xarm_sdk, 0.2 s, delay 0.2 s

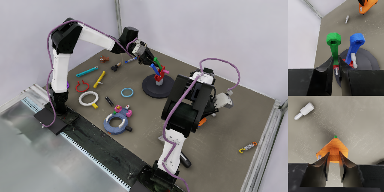R 340 -281 73, 24 -30 -92, -80 -60 -2, 21. L 437 23 176, 12 -97 -19, -84 0 -54, 11. Camera -230 -399 776, 54 42 -73, 60 -80 -1
right.set_servo_cartesian([339.5, -281.2, 73.4, -179.1, -22.6, -53.7])
right.set_gripper_position(207)
left.set_servo_cartesian([437.0, 22.9, 176.2, -109.2, -55.0, -156.9])
left.set_gripper_position(108)

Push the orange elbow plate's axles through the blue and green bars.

right.set_servo_cartesian([350.3, -239.1, 121.1, -160.9, -13.6, -47.8])
right.set_gripper_position(6)
left.set_servo_cartesian([437.0, 22.9, 176.2, -109.3, -55.1, -156.8])
left.set_gripper_position(0)
